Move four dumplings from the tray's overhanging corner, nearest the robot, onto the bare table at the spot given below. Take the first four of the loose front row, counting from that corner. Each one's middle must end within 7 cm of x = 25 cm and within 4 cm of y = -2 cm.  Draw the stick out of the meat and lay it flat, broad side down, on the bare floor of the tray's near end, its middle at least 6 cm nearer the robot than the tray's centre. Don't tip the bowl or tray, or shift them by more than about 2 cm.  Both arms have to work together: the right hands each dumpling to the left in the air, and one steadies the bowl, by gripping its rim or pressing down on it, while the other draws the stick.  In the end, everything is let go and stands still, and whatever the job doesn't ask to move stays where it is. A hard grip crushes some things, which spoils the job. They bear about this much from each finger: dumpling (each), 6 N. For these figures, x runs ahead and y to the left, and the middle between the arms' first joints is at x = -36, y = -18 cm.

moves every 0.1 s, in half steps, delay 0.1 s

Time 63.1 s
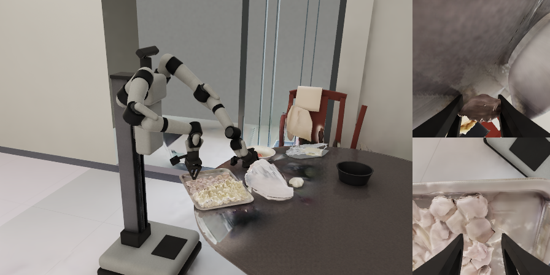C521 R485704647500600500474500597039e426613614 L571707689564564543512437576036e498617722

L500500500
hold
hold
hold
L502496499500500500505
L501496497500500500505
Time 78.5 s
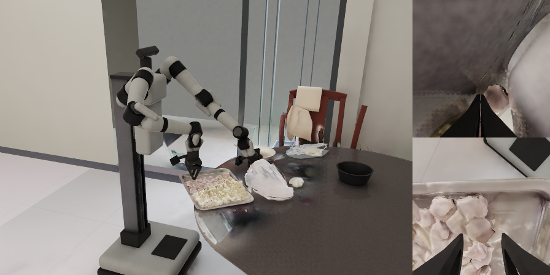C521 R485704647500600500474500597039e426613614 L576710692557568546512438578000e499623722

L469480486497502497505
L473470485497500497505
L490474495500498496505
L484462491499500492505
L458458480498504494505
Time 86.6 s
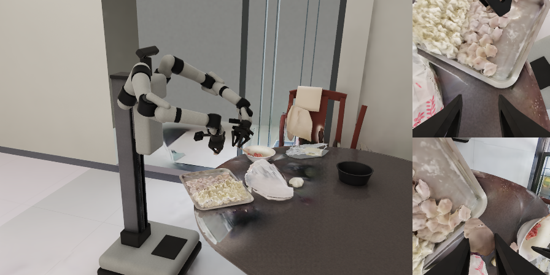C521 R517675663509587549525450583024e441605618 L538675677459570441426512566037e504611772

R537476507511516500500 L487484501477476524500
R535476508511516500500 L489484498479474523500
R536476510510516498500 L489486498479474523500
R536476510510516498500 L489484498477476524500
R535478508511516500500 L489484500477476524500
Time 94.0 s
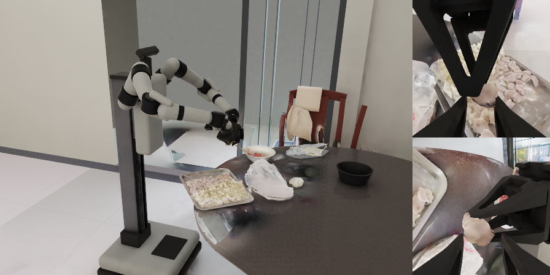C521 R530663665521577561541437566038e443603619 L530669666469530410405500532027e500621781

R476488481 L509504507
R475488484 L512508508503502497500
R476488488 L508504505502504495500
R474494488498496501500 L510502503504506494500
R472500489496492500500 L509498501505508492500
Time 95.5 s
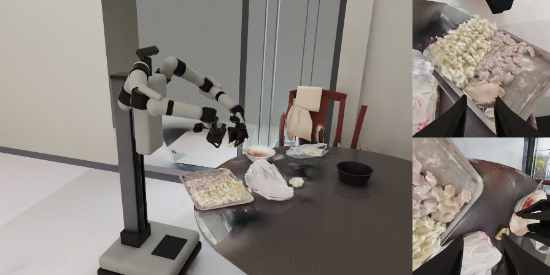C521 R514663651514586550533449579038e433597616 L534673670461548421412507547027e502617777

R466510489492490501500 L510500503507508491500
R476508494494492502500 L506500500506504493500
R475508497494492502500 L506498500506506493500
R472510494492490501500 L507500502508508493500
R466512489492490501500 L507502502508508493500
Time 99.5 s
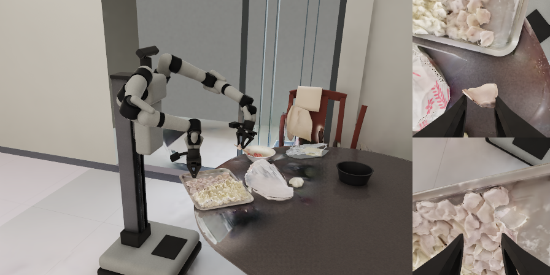C521 R486699639500600499492501600038e423607613 L547679679470592473450508586027e507607759

R488530513 L507504502511512489500
R493524511 L504502500509510490500
R497514510 L510508505514516486500
R498506511 L516514509521522481500
R499500509 L515514507524524478500
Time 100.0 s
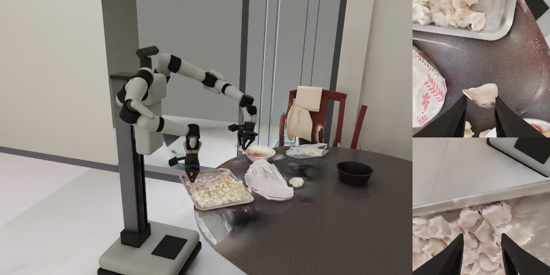C521 R484704639499600498491502600038e423610613 L550681681479597488461503592027e507605755

R498500507 L514512503523526476500
R500502506 L515512505523526476500
R498502507 L517512506524524478500
R498502507 L517514504524524478500
R500500504 L516516503524526478500
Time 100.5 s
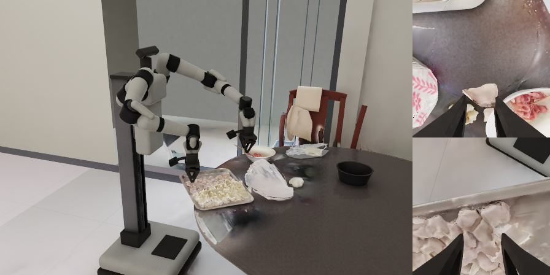C521 R484704640499600499491501600038e423610613 L554686683499599511480489597027e507604747

L514516503524526478500
L514516503524524478500
L513516501524524478500
L513516501523524476500
L513516499523526476500
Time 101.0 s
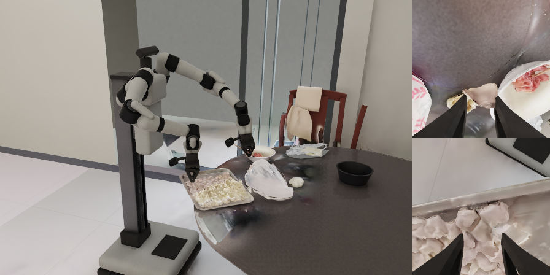C521 R484704640499600499491501600038e423610613 L558691685523593530497470595027e505605740

L515516499522524479500
L516516496522524479500
L512518498522524479500
L510518498522526479500
L510522498522524479500e488510468
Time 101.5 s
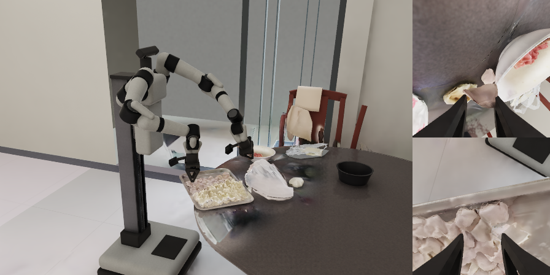C521 R484704640499600499491501600038e423610613 L562694685549578540509450586027e503607734

L513524501522522479500e486514469
L516518496520520480500
L509512495510514488500
L505516496503506497500
L510518503
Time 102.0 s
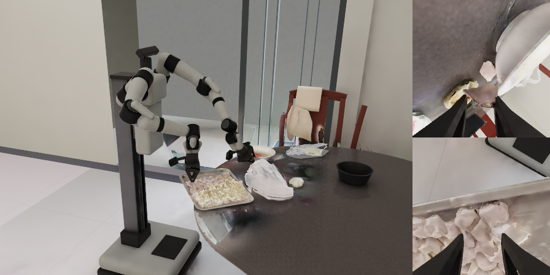C521 R484704640499600499491501600038e423611613 L565699686564565542513438577027e501610729

L510518505
L505518502
L504516499
L504514499
L504512499
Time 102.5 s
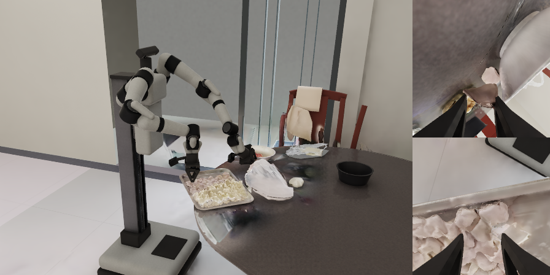C521 R484704640499600499491501600038e423611613 L568702688564564542512437577027e500613727

L504512499
L501512497
L502510499
L499508498
L502508499
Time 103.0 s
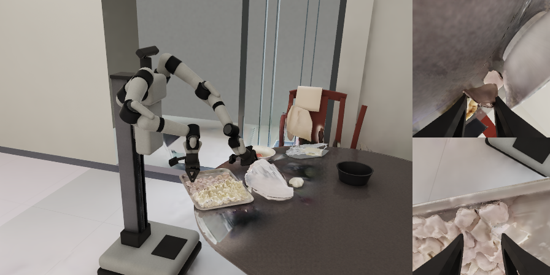C521 R484704640499600499491501600038e423611613 L569704688564564542512437577027e499614726

L502508499
L502510499
L502510499
L502510499
L502510499
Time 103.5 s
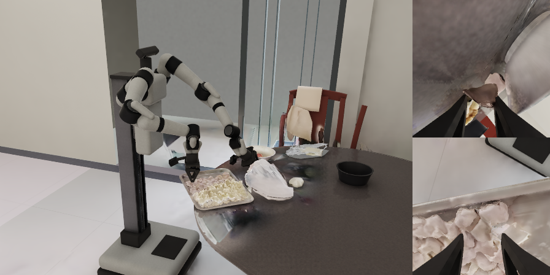C521 R484704640499600499491501600038e423611613 L570706689564564542512437577027e499615725

L502510499
L500510500
L500508500
L499506498
L499504498
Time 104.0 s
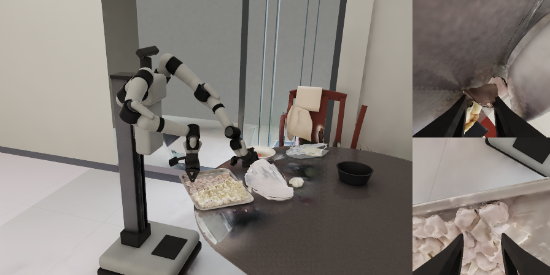C521 R484704640499600499491501600038e423611613 L571707690564564542512437577027e498617724

L497504497
L497502497
L497502497
L497502497
L497502497
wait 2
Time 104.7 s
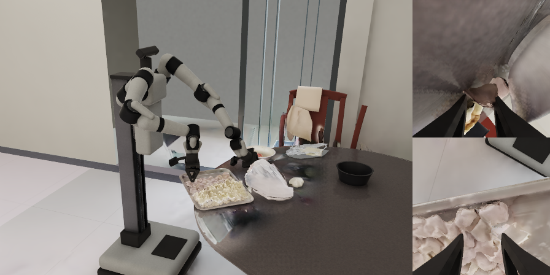C521 R484704640499600499491501600038e423611613 L571707689564564542513437577027e498617723

hold
L499498498500500500514
L500494500500500500514
L500494500500500500508
hold
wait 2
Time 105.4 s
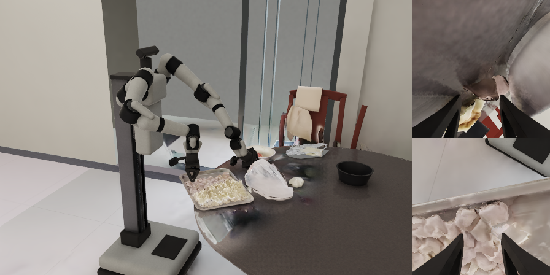C521 R484704640499600499491501600038e423611613 L571707689564564542513437577040e498616723

L490498495504506500500
L481496488509512501500
L486496492507508502500
L489494500511512502500
L489492504516518503500
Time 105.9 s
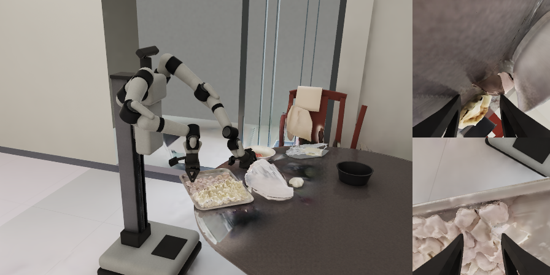C521 R484704640499600499491501600038e423611613 L567707686566564539520434572040e499616724

L489490504516518503500
L500490511511508500500
L502490512508506499500
L500490511510510498500
L496490512513514499500
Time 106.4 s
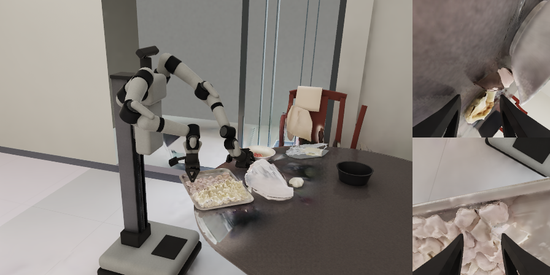C521 R484704640499600499491501600038e423611613 L564706686570562537530429563040e499614725

L496490512515514499500
L502490512511508500500
L505492509506502498500
L508492505
L508494505
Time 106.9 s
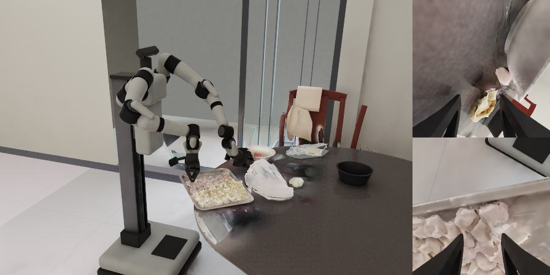C521 R484704640499600499491501600038e423611613 L562705687571561536535426557040e499612726

L507496506
L507496506
L506496504
L506496504
L503498503
hold
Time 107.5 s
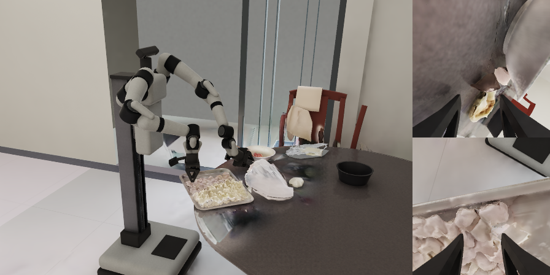C521 R484704640499600499491501600038e423611613 L563705687571560536534425556040e499612726

hold
hold
hold
L500500500500500500466
L500500500500500500466
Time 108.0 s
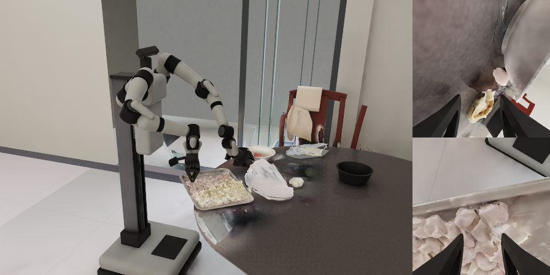C521 R484704640499600499491501600038e423611613 L563705688571560536534425556026e499612726

L500500500500500500480
hold
L500500500500500500505
L500500500500500500505
L500500500500500500505
L499504498500500500505
L499510498500500500505
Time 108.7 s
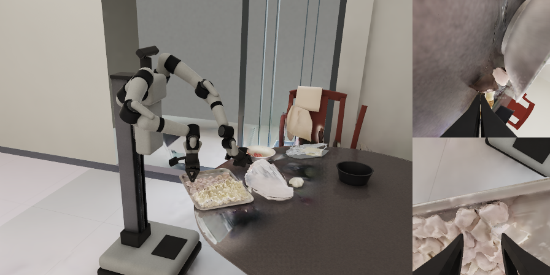C521 R484704640499600499491501600038e423611613 L563705688572559536534425556000e499613726

L498514494500500500505
L493518492499500503505
L488518485497502503505
L491518486497502503505
L497518493499500503505
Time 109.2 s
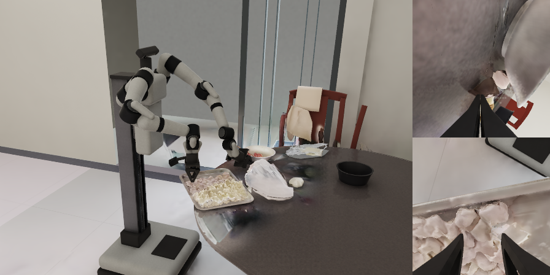C521 R484704640499600499491501600038e423611613 L564707689572558537533424555000e499614725

L497518493499500503505
L494518489499502503505
L493516488497502503505
L497512493497500503505
L503508497497498503505
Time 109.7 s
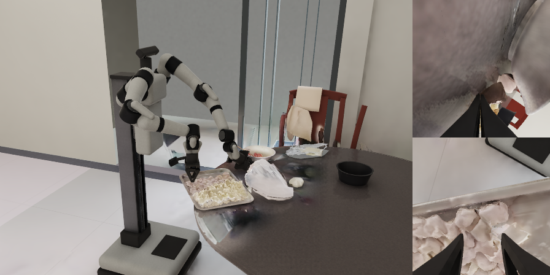C521 R484704640499600499491501600038e423611613 L566709689573558537533423555000e498616723

L505504496496498501505
L498506494497498503505
L498508494495498504505
L502506495494496502505
L505504496494496502505
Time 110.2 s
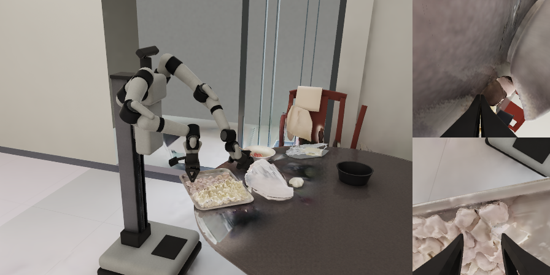C521 R484704640499600499491501600038e423611613 L568709690571559538531424558000e497617722

L500506494497498503505
L500506494495496504505
L500506494493496503505
L503506497493496503505
L500506496495496504505
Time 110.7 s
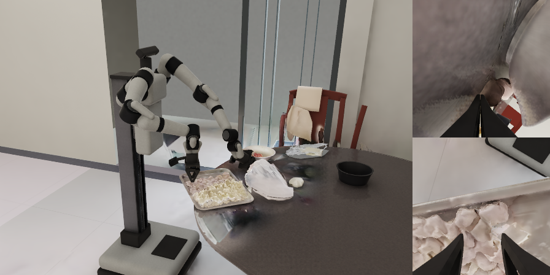C521 R484704640499600499491501600038e423611613 L570709690570561538530427561000e497617721

L504504499494494502505
L502506493493494503505
L502506493493494503505
L500506494494496502505
L500506494494496502505
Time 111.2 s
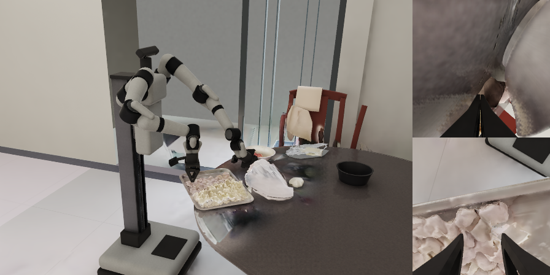C521 R484704640499600499491501600038e423611613 L573709692567562541526429565000e496618720

L502506493493492503505
L504506494491492504505
L497506493493496503505
L497508493494494502505
L502506495493492503505
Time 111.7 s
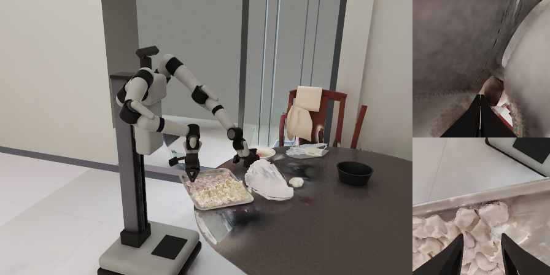C521 R484704640499600499491501600038e423611613 L575709693565564542522432570000e495618717

L500508496493492503505
L493512494493496505505
L496510495493494505505
L503506501493490503505
L508504505494490502505
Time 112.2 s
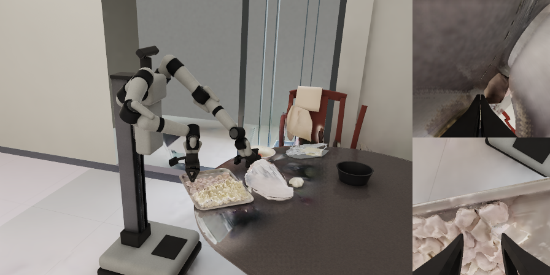C521 R484704640499600499491501600038e423611613 L577708691561567542517438576000e496618716

L500510506497494503505
L493510503499498503505
L485506493498498501505
L484500491496498501505
L486494486496500501505
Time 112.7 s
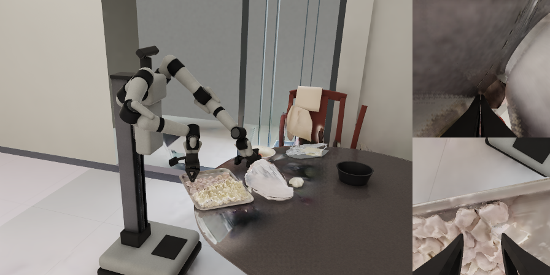C521 R484704640499600499491501600038e423611613 L576710694559567544515437576000e496619717

L488492481496500500505
L490494480496500500505
L487496477496500501505
L487496482496500501505e476496475
L485494484496500500505
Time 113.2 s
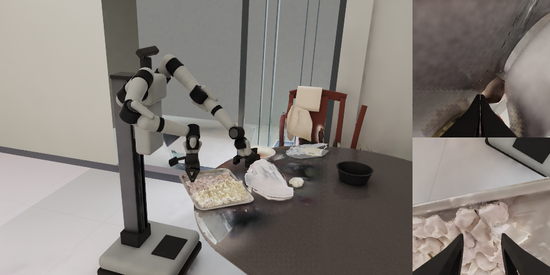C521 R484704640499600499491501600038e423611613 L574709693559567544515437576000e492616711

L486494480496500500505
L481496473494502502505
L481498477494500502505
L483496483498500501505
L485496482497500499505
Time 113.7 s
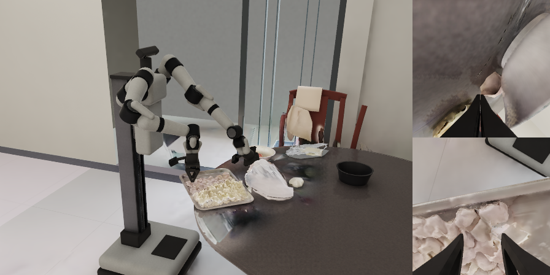C521 R484704640499600499491501600038e423611613 L572706691560567544513438577000e487614705

L485500484496500500505
L487496488496500500505
L489494489500500500505
L494492489500500500505
L496496489498502501505e506486498
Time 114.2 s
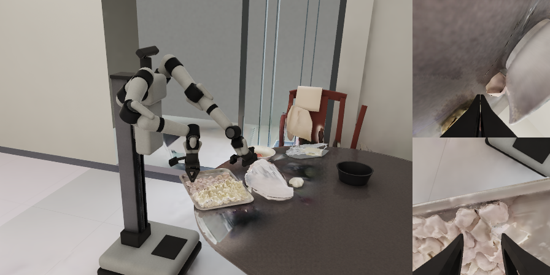C521 R484704640499600499491501600038e423611613 L570706689559568544513438577000e487612703

L497498493498502501505e506488498
L499500496498500501505
L499500496498500501505
L496502495498500501505
L497502497498500501505
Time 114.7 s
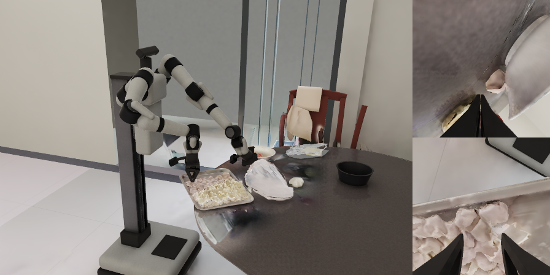C521 R484704640499600499491501600038e423611613 L570706689559568544514438577000e487611703

L499500496500500500505
L499500496500500500505
L499500498500500500505
L502500499498500501505e500500500
L504500499496496500505e504500505
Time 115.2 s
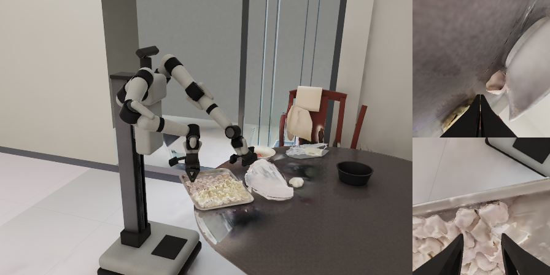C521 R484704640499600499491501600038e423611613 L570706689559568544514438577000e488611704

L506498500492490501505e511502511
L513496499487486501505e515502518
L519494506485484501505e523504526
L521494509484480504505e525504531
L517492506481478505505e529504538
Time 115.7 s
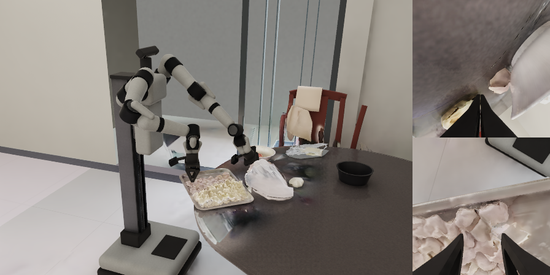C521 R484704640499600499491501600038e423611613 L572705687553574542506448585000e491611708

L517490506479476506505e528502541
L517486506479476508505e530500546
L510484505476476511505e533498552
L505480507477476513505e530496555
L500476506478478515505e530492555
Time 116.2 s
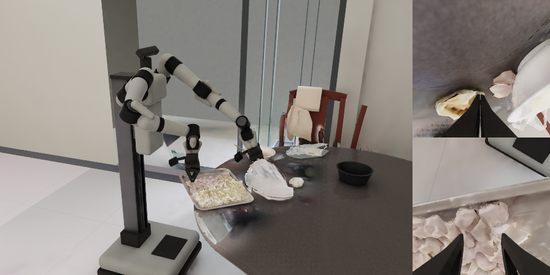C521 R484704640499600499491501600038e423611613 L573702685537587534492467594000e498611718

L496472506477478519505e528490558
L488470507480480520505e525490559
L479470506481484522505e521488561
L471468507483486522505e518484558
L469466510484488521505e515482556
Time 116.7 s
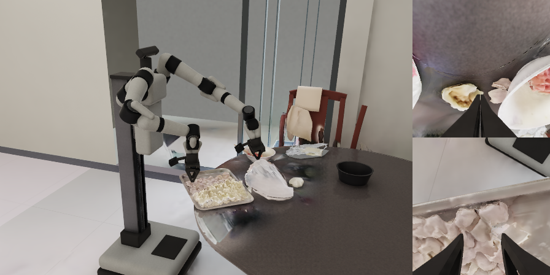C521 R484704640499600499491501600038e423611613 L568695684514597519481484597000e504608732

L468464510485490523505e512484553
L465466509487492522505e510486550
L465468509491494521505e506486545
L467470508492494518505e503486537
L471476509493496515505e503488531
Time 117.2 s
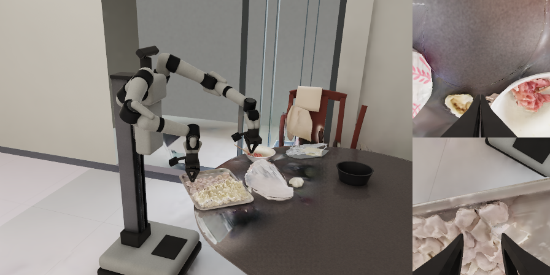C521 R484704640499600499491501600038e423611613 L558686684495600508477491597000e506605743

L478484510495498510505e501492525
L486492509498498507505e501496515
L494498507501498504505e500498506
L497500503501500502505
L497500503501500502505
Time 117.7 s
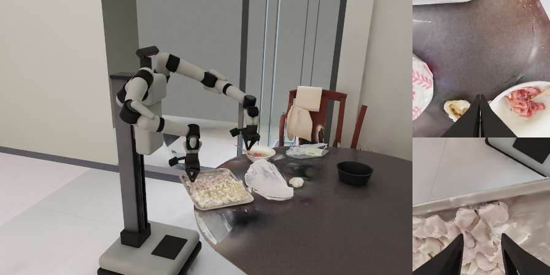C521 R484704640499600499491501600038e423611613 L556684685490599506476492597000e507604746

L497502503501500502505
L497502503501500502505
L496502501500500500505
L497502503500500500505
L498500501500500500505
L500500500500500500505
L499500498500500500505
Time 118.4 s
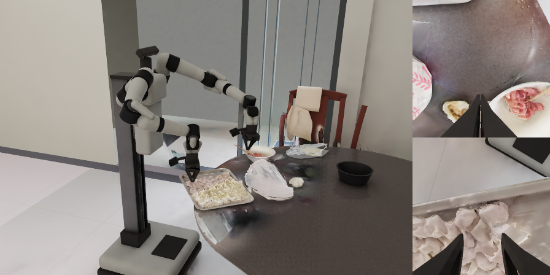C521 R484704640499600499491501600038e423611613 L556684685490599506476491597000e507604747

L499500498500500500505
R500500500500494500483 L499500498500500500505
R501500502500490500483 L500500500500500500505
R500504504502492499492 L500500500500500500505
R502506506 L500500500500500500505
R500508504 L500500500500500500505
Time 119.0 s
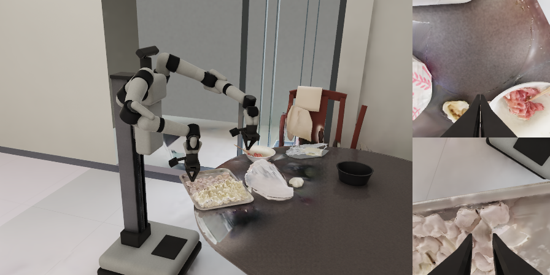C521 R484705640500600499486501599021e423611613 L556684685490599506476492597000e507604747

R501508502 L500500500500500500505
R503508501 L500500500500500500505
R503510501 L500500500500500500505
R504510500 L500500500500500500505
R504510500 L500500500500500500505
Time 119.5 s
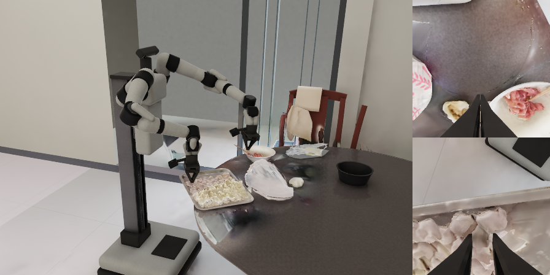C521 R483706641499600499485500599021e423613613 L556684685490599506476492597000e507604747

R503510497 L500500500500500500505
R503510497 L500500500500500500505
R501510497 L500500500500500500505
R504506499 L500500500500500500505
R504504499 L500500500500500500505
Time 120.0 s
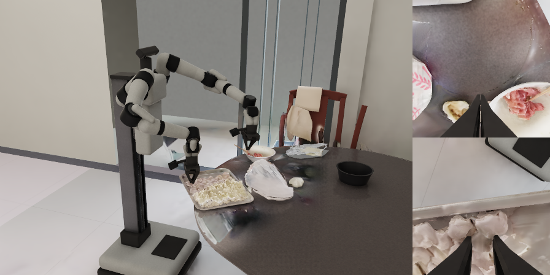C521 R483708641499600499485500599021e424614613 L556684685490599506476492597000e507604747

R504502499 L500500500500500500505
R504502499 L500500500500500500505
R504502499 L500500500500500500505
R503502497 L500500500500500500505
L500500500500500500505
R502500499500502500492 L500500500500500500505
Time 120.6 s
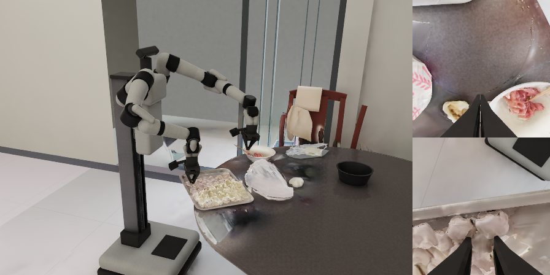C521 R484708641500600500485500599021e424614613 L556684685490599506476492597000e507604747

R500500500500500500492 L500500500500500500505
R500500500500500500495 L500500500500500500505
L500500500500500500505
L500500500500500500505
L500500500500500500505
L500500500500500500505
L500500500500500500505
L500500500500500500505
L500500500500500500505
R500488500 L494496496492492507535
